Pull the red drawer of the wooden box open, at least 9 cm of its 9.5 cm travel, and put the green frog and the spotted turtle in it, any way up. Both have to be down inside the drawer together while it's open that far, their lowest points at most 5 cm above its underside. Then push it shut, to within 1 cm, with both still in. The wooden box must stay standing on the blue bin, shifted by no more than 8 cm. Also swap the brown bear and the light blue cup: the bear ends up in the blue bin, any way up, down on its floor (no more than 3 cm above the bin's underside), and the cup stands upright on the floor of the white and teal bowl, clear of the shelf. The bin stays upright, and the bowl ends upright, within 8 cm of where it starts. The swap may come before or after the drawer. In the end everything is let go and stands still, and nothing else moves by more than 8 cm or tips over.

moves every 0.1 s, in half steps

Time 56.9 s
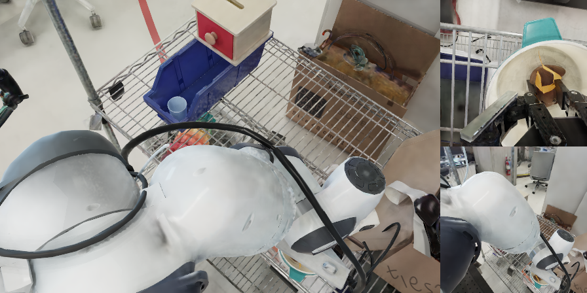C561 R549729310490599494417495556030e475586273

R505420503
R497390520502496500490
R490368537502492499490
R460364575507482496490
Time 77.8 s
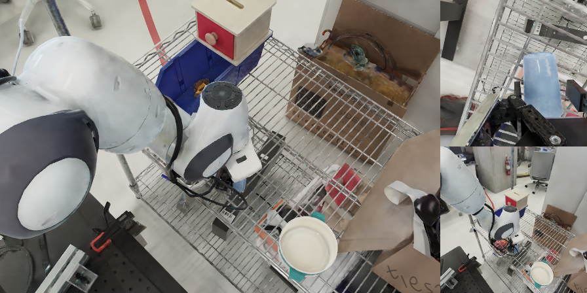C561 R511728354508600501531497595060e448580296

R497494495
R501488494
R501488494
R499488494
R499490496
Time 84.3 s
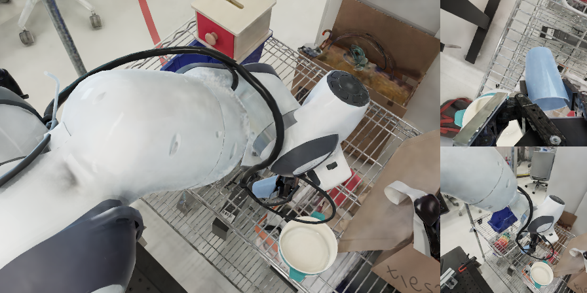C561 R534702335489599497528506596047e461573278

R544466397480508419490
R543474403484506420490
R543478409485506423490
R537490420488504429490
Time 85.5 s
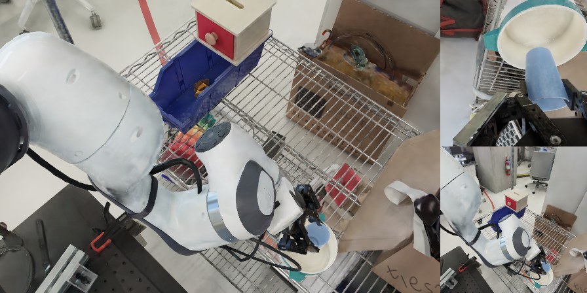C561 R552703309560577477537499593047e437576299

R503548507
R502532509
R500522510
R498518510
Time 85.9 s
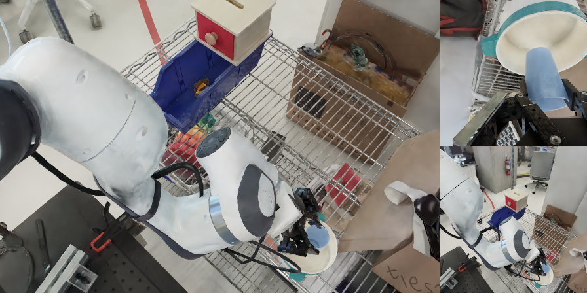C561 R553706309561576477536500593047e438579301

R496518507505498503490
R494520507503498503490
R495520505
R496518501
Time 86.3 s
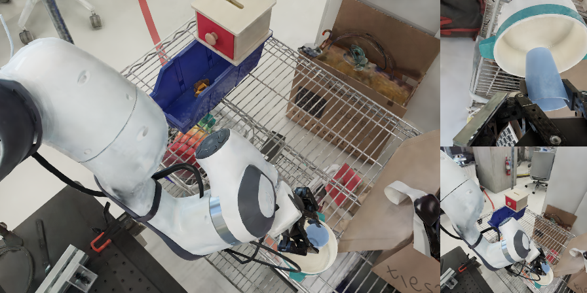C561 R553707310561576478535499594047e438580302

R496514501
R498508501
hold
hold
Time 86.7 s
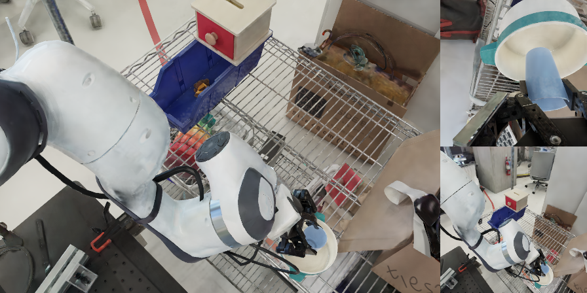C561 R552709310560577478535499594047e438581302

R501496502
R500496502
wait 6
R496516499
R496534499
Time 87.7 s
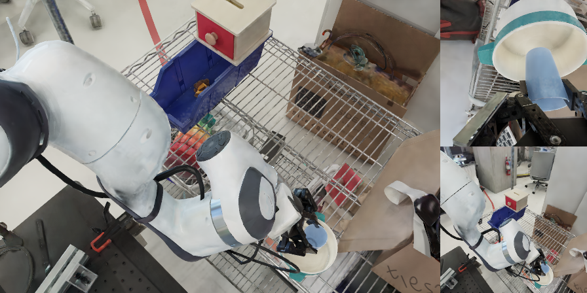C561 R553709310560577479535498593047e439581302

R497544497
R499550496
R503546497
R508540500
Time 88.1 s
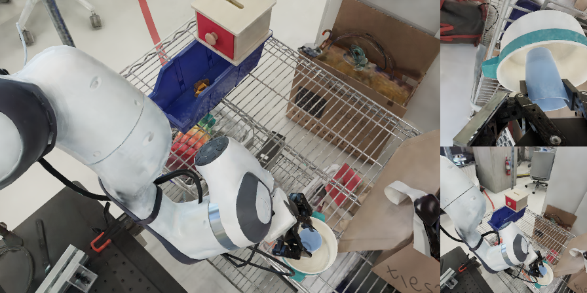C561 R551714310559578478536499593047e439584304

R510534502
R512532503
R512528503
R512524503
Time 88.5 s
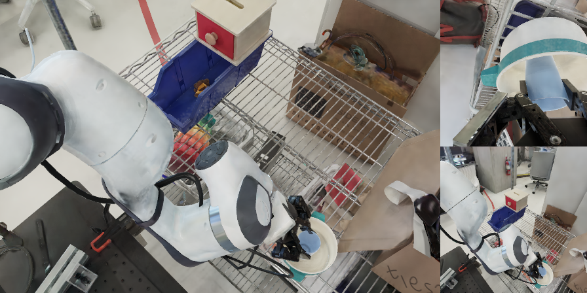C561 R551718309559577478535500594047e439587306

R510518502
R509514504
R509510504
R507510504
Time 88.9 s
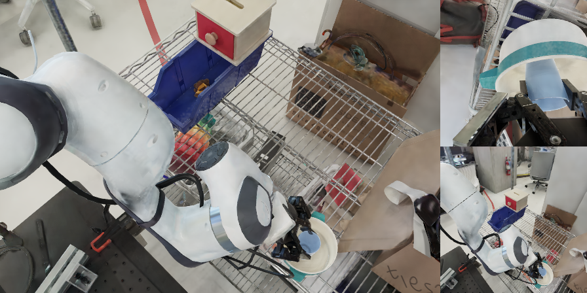C561 R551718310559577478535500594047e440588306

R508510502
R508510500
R506506499500500498519
R506502499500500498519
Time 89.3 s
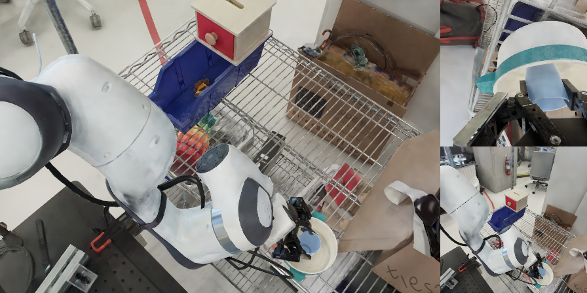C561 R552720310560577478536499593051e440590307

R504498501500500500519
R502498499500500500512
R500496498
hold
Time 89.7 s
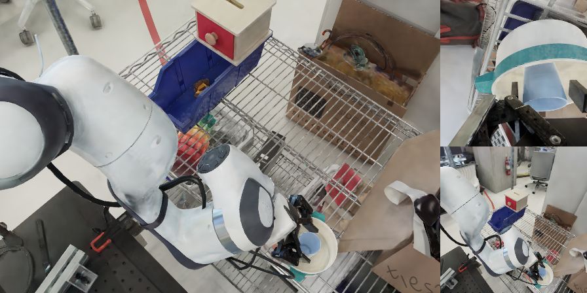C561 R552720310560577478536498593066e440590307

hold
R498496500
R498496500
R498496500
R498496500
hold
hold
R496498499
R496498501
R496498501
hold
hold
hold
R497500497
R497500497
R497500497
R497500497
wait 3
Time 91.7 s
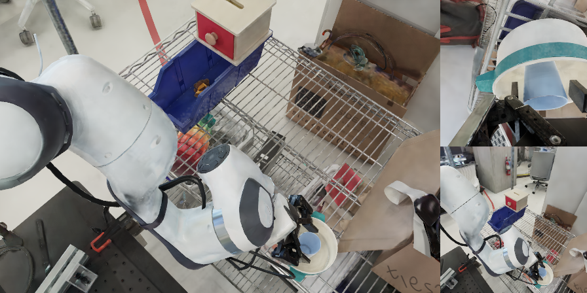C561 R552720310560577479536498593066e440590307

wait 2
R490490500500500500507
R480478499500500500507
R472466504500500500505
R468458505
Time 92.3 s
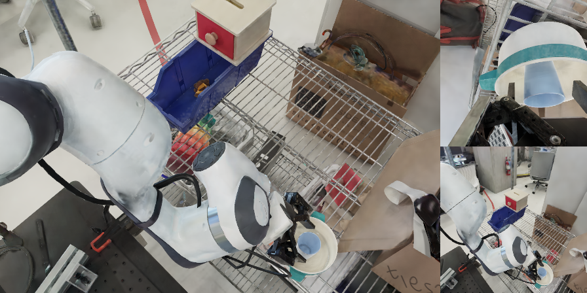C561 R550717311560577479535498594073e438587306

R468452507
R466450504
R467440503
R465430502
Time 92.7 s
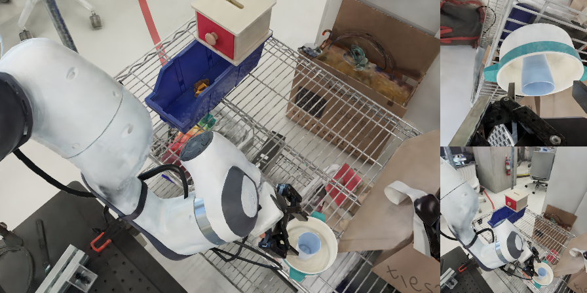C561 R545711313560577480535498594073e432581304

R458410505
R451396509
R449396509
R451402509
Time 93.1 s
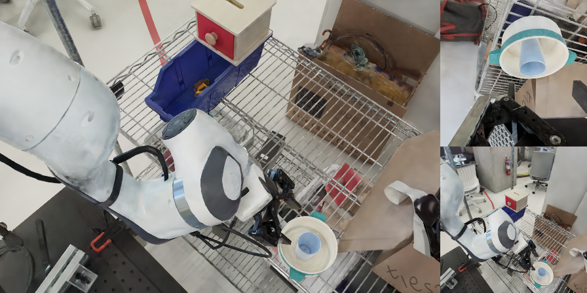C561 R539698315561577479535498594073e426571298

R465432502
R481458496
R496478493
R506486491
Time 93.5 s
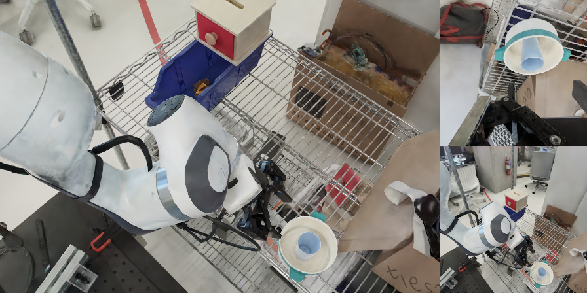C561 R534692316559578480535498593073e422564292

R510488494
R511486496
R510488500
R510490502
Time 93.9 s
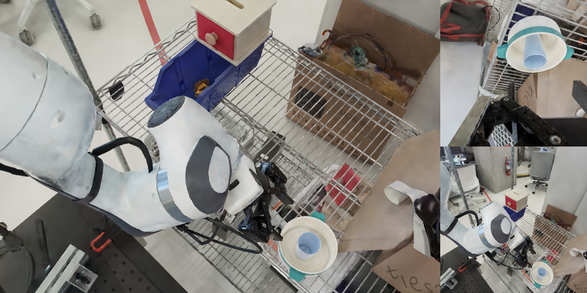C561 R535691314559578479535499594073e422564291

R507492506
R505494505
R505496505
R503500505
